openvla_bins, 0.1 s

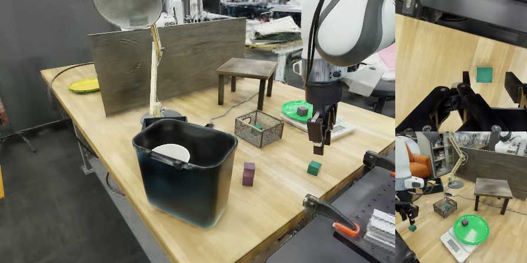R 303 34 630, 18 91 38, -64 40 -66, 48. Camera 428, -2 -87 -50

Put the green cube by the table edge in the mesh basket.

128 128 128 128 127 129 142
